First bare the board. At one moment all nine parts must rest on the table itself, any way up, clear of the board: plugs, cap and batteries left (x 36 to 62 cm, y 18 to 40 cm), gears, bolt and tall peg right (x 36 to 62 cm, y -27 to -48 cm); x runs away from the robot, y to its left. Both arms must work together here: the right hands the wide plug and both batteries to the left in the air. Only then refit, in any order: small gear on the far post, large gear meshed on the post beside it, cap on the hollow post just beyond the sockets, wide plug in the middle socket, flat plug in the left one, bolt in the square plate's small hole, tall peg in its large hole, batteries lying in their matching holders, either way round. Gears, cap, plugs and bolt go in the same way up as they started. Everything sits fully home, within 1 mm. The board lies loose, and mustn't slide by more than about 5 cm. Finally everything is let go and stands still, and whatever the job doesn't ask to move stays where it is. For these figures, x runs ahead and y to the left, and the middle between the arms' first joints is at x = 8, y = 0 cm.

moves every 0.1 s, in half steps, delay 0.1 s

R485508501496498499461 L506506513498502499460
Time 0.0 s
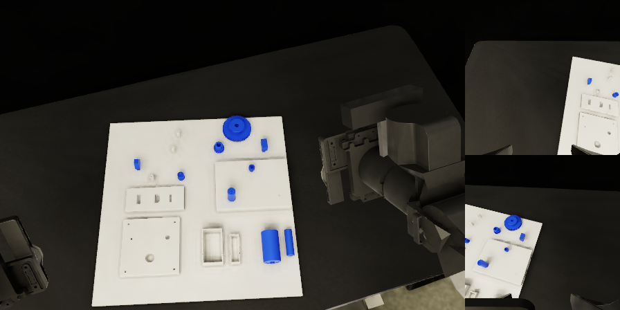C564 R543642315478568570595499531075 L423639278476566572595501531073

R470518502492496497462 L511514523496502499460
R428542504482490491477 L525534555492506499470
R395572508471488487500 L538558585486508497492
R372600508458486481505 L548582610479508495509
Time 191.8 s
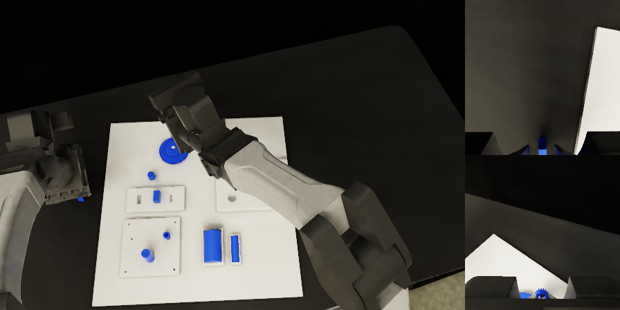C564 R470683355449555566580501560013 L421691320490592538597500525030

hold
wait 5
R499502504 L501502498500500500482
R497504508 L500502500500500500482
R499502508 L500500500500500500483
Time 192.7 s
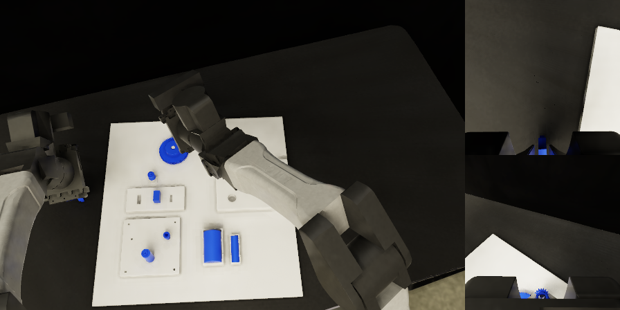C564 R470684356449555567580501560013 L421691320490592537597500525008

R500500506 L499498502502500501492
R501498504 L499498502502500501493
R501500504 L499498502502500501493
R501504503 L499498502502500501493
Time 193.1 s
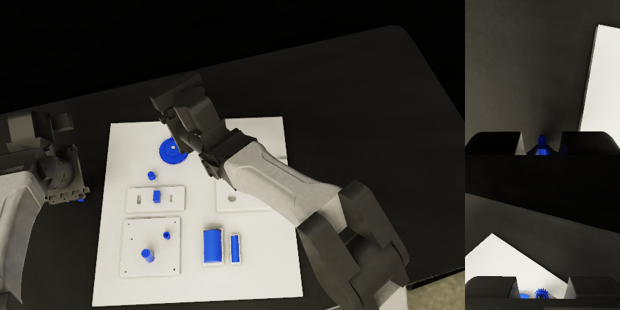C564 R470685356449555566580502560013 L421691320490592537597500525007

R501508503
R501506503
R502502501
R504502501
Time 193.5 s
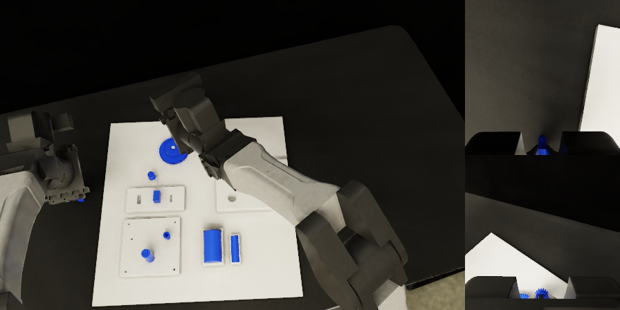C564 R470686356449555566580502560013 L421691320490592537597500525007

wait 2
R502500501
R500502500497500497490
R500502500493500495490
R499502502490500492490
R498500499487500489490
R497498497488500487490
R497496497488500487490
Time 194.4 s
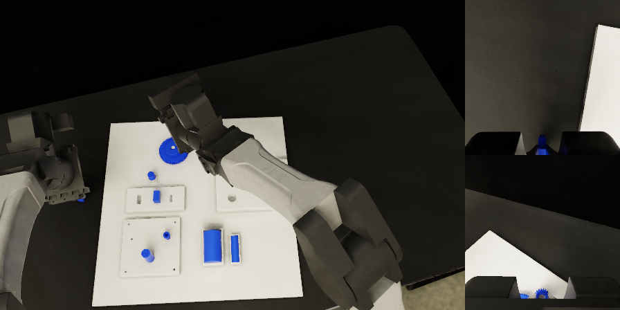C564 R470687356451559564580502560013 L421691320490592537597500525007

R497492497488500487490
R497490497488500487490
R497490497488500487490
R498494495489500490490
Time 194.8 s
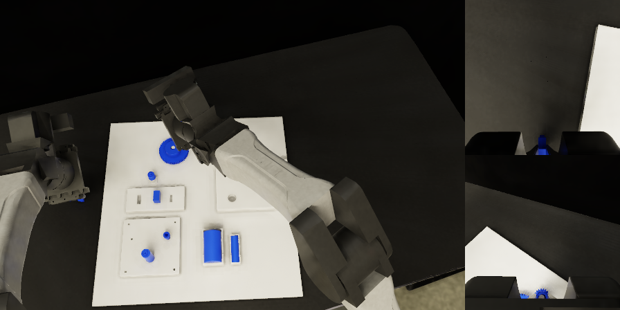C564 R469688357453565560580501560013 L421691320490592537597500525007

R498496495491500490490
R498502495494500492490
R499508496496500494490
R498506495
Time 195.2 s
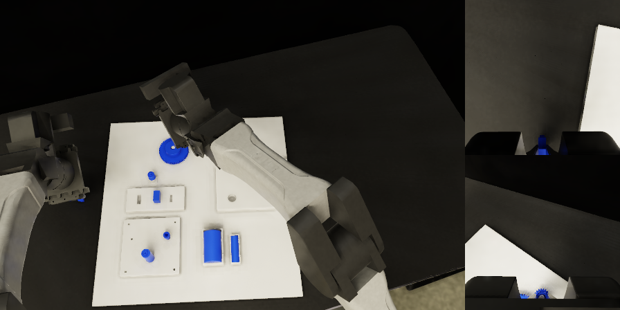C564 R469688357455568558580501560013 L421691320490592537597500525007

R498506495
R499506496
R499506496
R498506495
R499506496
R498506493
R498506495
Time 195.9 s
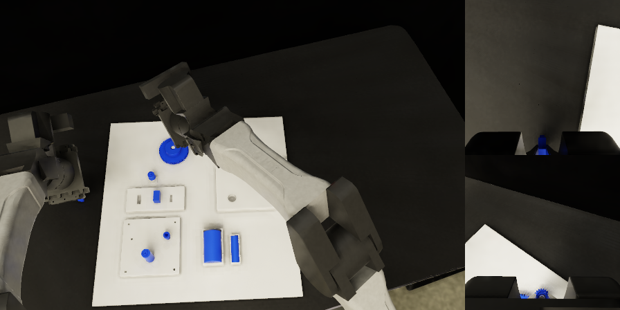C564 R469688357456569557580501560013 L421691320490592538597500525007

R499506496
R501506496
R503506497
R503506499
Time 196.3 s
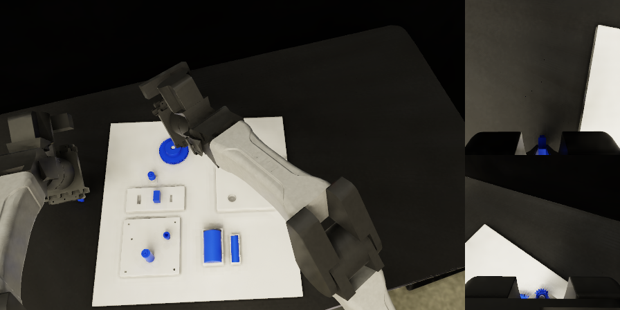C564 R469688357456569557580501560013 L421691320490592538597500525007

R503506499
R503500499500500500507 L498488499
R500492500 L498478499
R500492500500500500527 L501440498
R500490500500500500527 L501404498
R500486500502500501516 L520376497499504496494
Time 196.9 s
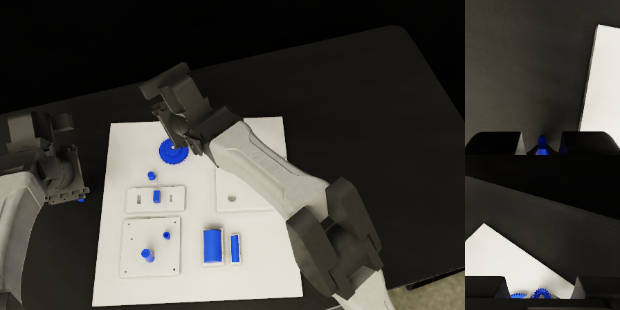C564 R470688357458570558581500559042 L421689320490593537597500525007

R496482499 L541364498503508491494
R497468497 L593400484499516478494
R499454496 L637440468494524468494
R500424494 L663460464492530461494
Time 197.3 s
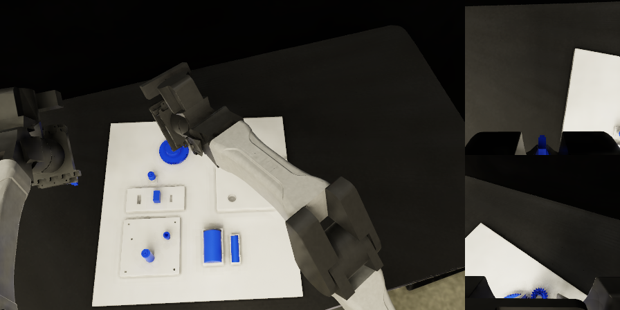C564 R470688357458570558581500559039 L427677322497592540598494520007

R503396492 L670460469498530459494
R500386494502498505500 L628480475501520466494
R498384495506496508500 L583502481502510475494
R514404477506494508500 L542512494507502486494
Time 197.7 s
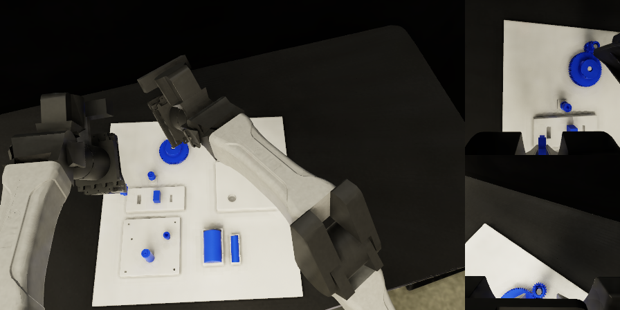C564 R471683356459572556581500559039 L447680318517592534598480506007

R532422456504492506500 L519512511512498491494
R560428420504488506500 L510496520515496495494
R568412403511482510500 L508482526517496495494
R570394399519478517500 L505482521514496496493
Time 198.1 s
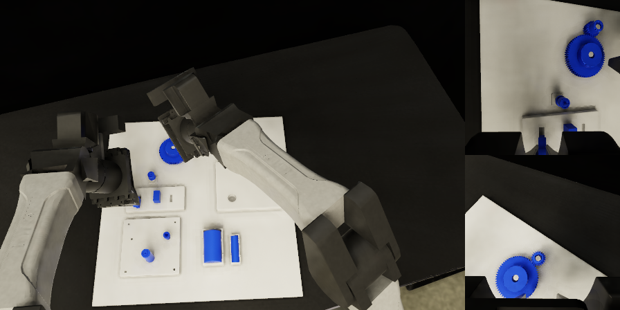C564 R483687341466582546579499561039 L451687316521592534597476505007

R561384411525478524500 L507480515510498497493
R559390417527476525500 L506480513507498498493
R562406416525476524500 L505480510505496498493
R567422411522476521500 L504480506
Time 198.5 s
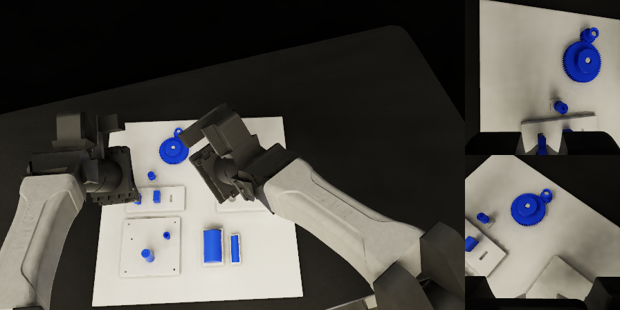C564 R498681320461582542574500567039 L451687318521591537597475504007

R572432405519476517500 L505482504
R571438402517476517500 L505482504
R571442402517476517500 L503482503
R564450410514478514500 L503482503
